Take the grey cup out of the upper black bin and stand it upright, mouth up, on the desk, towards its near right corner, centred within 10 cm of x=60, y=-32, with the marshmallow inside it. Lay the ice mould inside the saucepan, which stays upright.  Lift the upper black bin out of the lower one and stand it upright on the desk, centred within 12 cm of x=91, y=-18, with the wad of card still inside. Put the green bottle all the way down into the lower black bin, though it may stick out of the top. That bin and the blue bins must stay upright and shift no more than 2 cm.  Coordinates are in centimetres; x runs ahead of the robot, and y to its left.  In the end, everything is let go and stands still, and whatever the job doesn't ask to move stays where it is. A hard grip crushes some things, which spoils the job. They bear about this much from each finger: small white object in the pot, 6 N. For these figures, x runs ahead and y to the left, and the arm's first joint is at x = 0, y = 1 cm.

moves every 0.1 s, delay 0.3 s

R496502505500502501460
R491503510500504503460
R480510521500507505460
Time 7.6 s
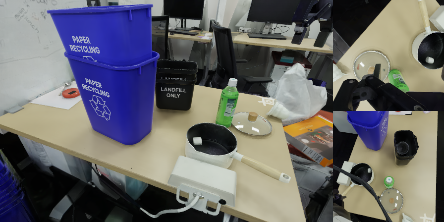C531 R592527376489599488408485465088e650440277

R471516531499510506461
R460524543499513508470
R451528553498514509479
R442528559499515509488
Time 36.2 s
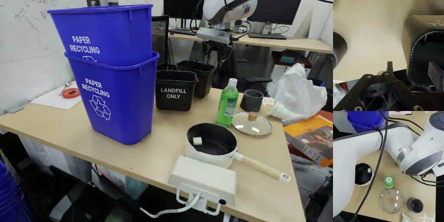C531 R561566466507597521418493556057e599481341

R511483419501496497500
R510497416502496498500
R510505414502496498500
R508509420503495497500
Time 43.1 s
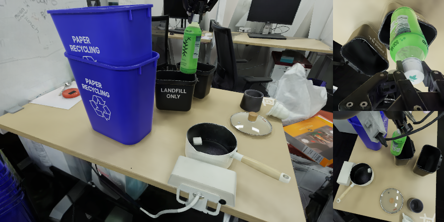C531 R525519438487595528406497466030e604458320

R480508516501495498490
R486504508500497498490
R490501502
R492500500
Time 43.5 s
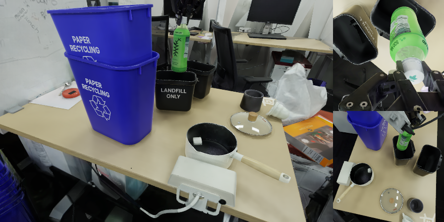C531 R517522448484595527412498452030e597471332

R493501499
R493502498
R493502500
R494499501
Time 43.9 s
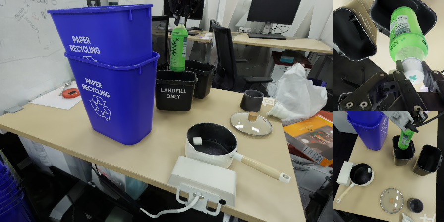C531 R515523450484595527413499451030e596475334

R496496502
R498494501
R500495500
R501497499
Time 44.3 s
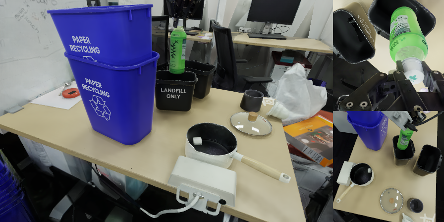C531 R514524449485595526413500450030e594477336

hold
R501501499
R501501498
R501501498
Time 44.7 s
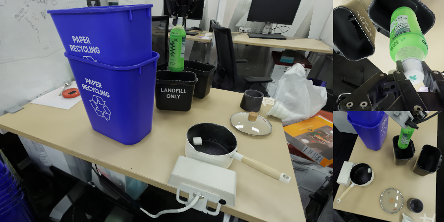C531 R513523450485595526414500450030e594478336

R501501498
R501501498
R501501498
R501501498
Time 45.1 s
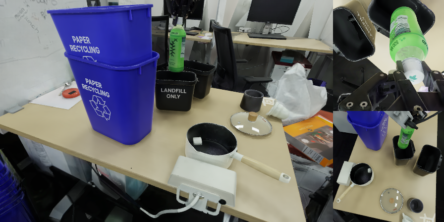C531 R513523450485595526413500450030e594478336

hold
hold
hold
R500498499
R500498499
